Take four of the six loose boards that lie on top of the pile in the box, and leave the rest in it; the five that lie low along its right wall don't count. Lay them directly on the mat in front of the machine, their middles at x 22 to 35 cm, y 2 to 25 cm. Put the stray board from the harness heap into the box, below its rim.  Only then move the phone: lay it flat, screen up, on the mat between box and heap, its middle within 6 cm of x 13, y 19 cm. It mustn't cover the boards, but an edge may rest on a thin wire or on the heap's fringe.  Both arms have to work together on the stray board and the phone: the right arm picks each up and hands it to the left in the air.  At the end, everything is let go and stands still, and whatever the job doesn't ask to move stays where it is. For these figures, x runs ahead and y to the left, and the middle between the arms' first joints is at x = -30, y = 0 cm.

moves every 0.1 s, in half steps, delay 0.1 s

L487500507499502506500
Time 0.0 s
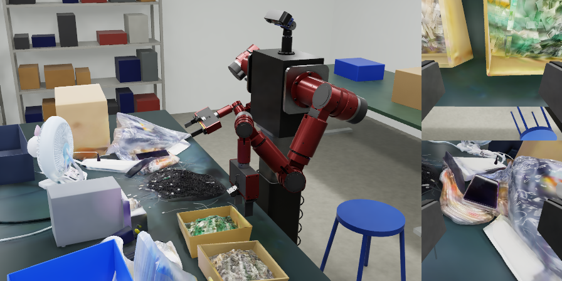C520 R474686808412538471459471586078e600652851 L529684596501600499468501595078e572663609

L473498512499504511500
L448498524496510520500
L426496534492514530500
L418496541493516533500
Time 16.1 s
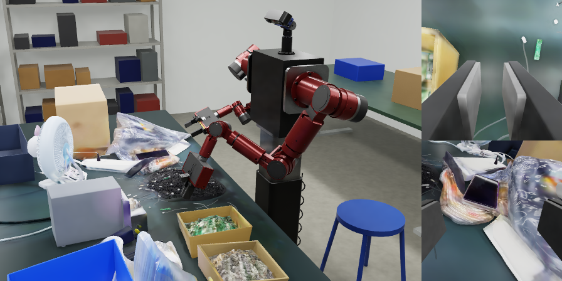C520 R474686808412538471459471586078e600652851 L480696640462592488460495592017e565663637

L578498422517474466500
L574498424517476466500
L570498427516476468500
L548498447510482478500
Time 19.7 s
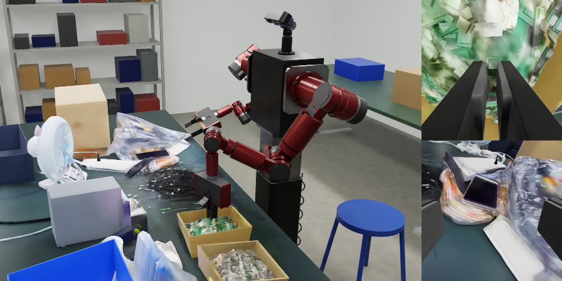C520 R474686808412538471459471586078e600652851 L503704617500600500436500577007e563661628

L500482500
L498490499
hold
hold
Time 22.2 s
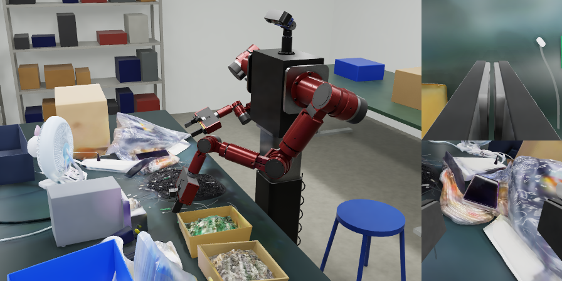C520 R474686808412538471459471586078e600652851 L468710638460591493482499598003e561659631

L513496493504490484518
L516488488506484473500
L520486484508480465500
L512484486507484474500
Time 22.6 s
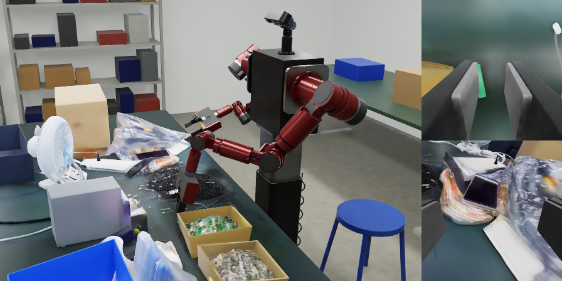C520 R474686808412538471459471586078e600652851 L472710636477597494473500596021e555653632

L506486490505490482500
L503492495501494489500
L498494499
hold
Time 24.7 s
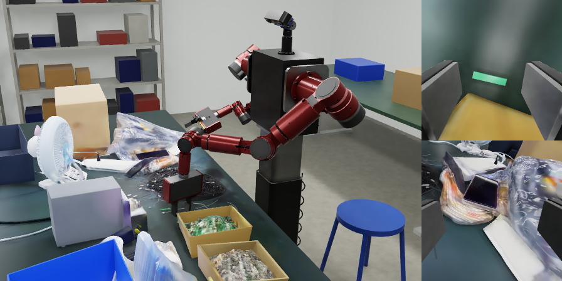C520 R474686808412538471459471586078e600652851 L474710637492599508582502557049e546640623

L502528492500524500500
L504526493498514499500
L502518497
L501508498
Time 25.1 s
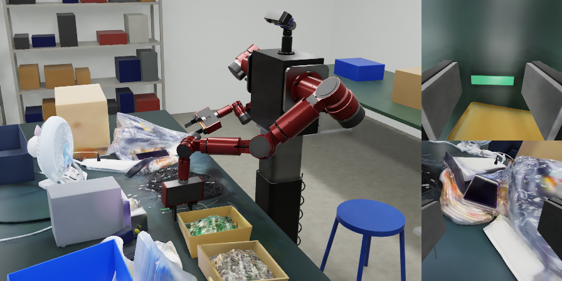C520 R474686808412538471459471586078e600652851 L474715635494599509590502543049e546638623

L500502500
hold
hold
hold
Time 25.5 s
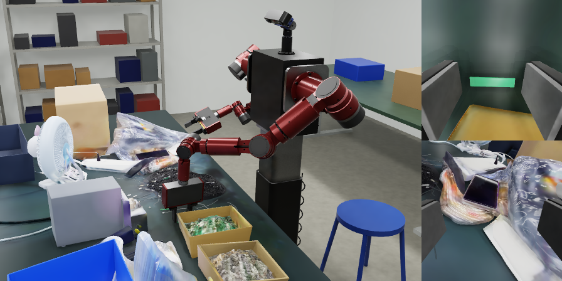C520 R474686808412538471459471586078e600652851 L474716635494599509590502543049e545638623

L500504500500504500500
L499508502
L499508502
L500506500
L500504500
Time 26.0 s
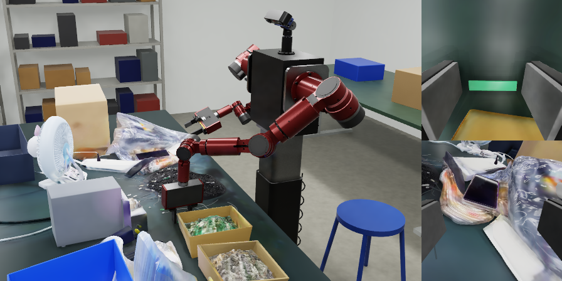C520 R474686808412538471459471586078e600652851 L474718636494599509591502541049e545637624

L500504500
hold
hold
hold
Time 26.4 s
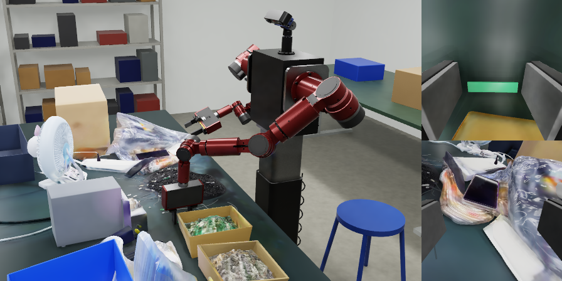C520 R474686808412538471459471586078e600652851 L474718635494599509591502541049e545637624

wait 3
L500500500502500501488
L500500500502500501488
L501502498500500500495
hold
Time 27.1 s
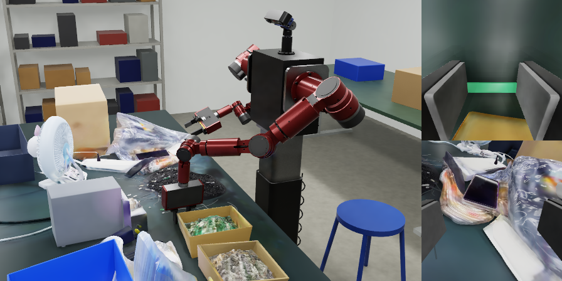C520 R474686808412538471459471586078e600652851 L474718636494599509591502541039e545637624

hold
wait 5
L500496500
L500494500
L500490500
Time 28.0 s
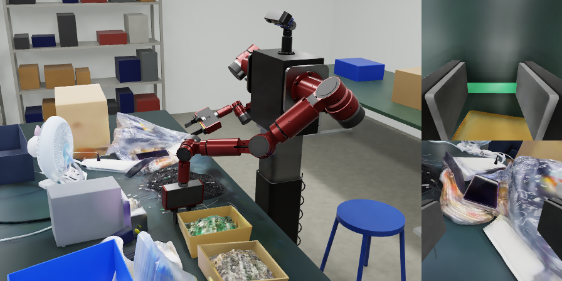C520 R474686808412538471459471586078e600652851 L474718635494599509591502541039e545638624

L500488500
L500488500
L500488500
L500494500
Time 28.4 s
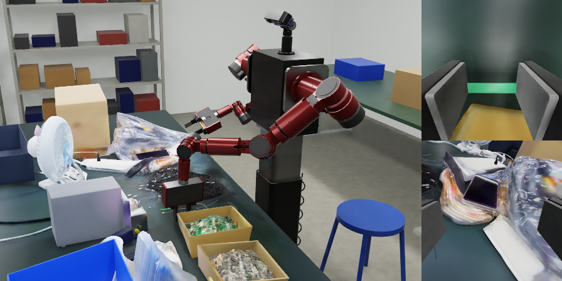C520 R474686808412538471459471586078e600652851 L474715636494599509591502541039e546638623

hold
hold
hold
L491500500498500503500
L483498497496500507500
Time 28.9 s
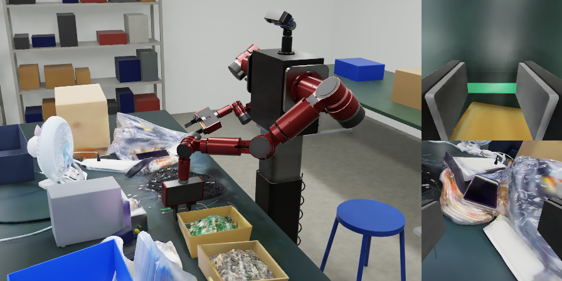C520 R474686808412538471459471586078e600652851 L474715635493599509591503541039e546638623

L481500496495500509500
L478502495495500509500
L486508497497500505500
L491512500498500503500
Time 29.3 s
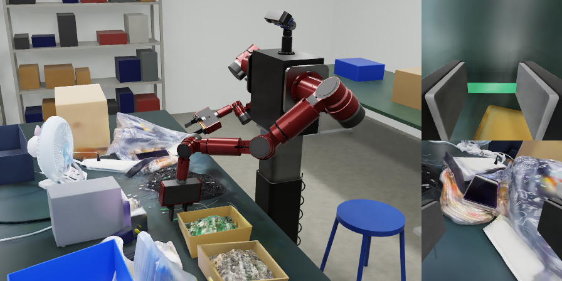C520 R474686808412538471459471586078e600652851 L470715634487599506591510541039e546638623

L497512501
L500508500
L500506500
hold
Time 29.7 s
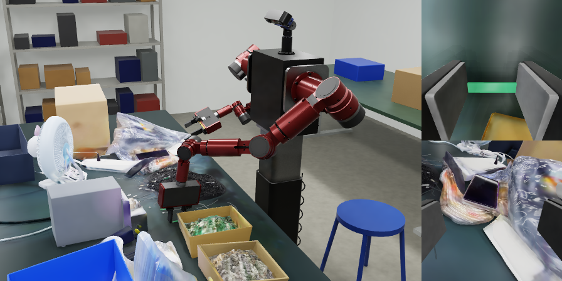C520 R474686808412538471459471586078e600652851 L469717634486599505591511541039e546638624

hold
hold
L500498500500500500506
L500500500500500500506
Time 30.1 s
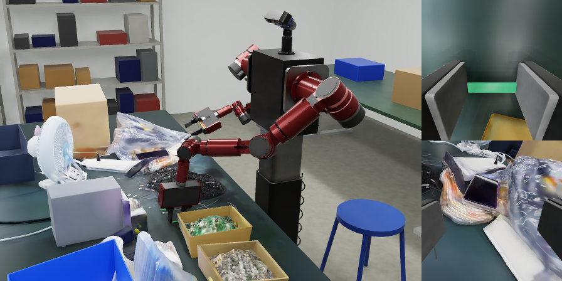C520 R474686808412538471459471586078e600652851 L469717634486599505591511541041e546638624

hold
hold
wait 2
L500482500
L501466503
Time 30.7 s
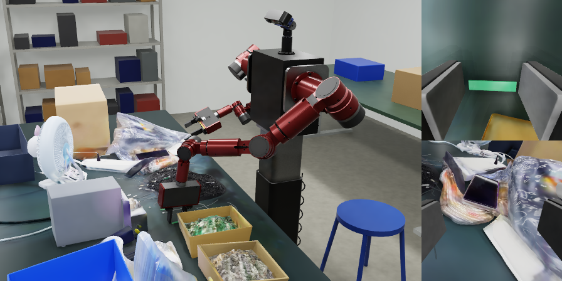C520 R474686808412538471459471586078e600652851 L469717634486599505591511541044e546638624

L501436503
L501410503
L506418494501492503500
L514430487502484501500
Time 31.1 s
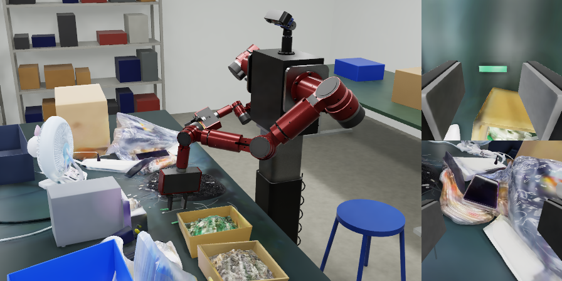C520 R474686808412538471459471586078e600652851 L470702635486599505590511542044e546638621

L533462473502468497500
L545486461502456497500
L554500452503450495500
L558506450502444492500
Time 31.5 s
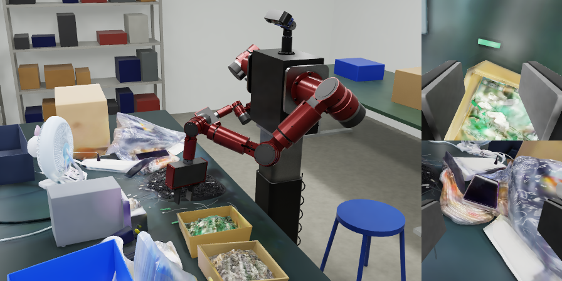C520 R474686808412538471459471586078e600652851 L478694628487599502575508565044e550644617

L560506449502444492500
L560506449503444495500
L560506449503444495500
L562506450504444493500
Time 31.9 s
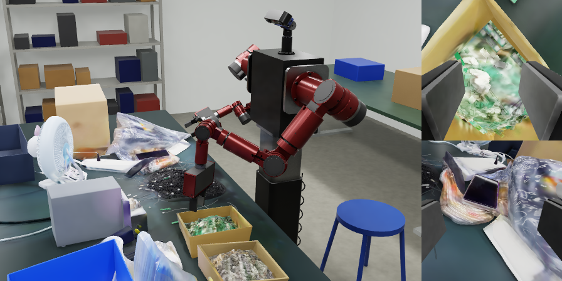C520 R474686808412538471459471586078e600652851 L491695617492600500540504591044e557652614

L561504452503444495500
L560504449503444495500
L560510449504448493500
L559516448501450494500
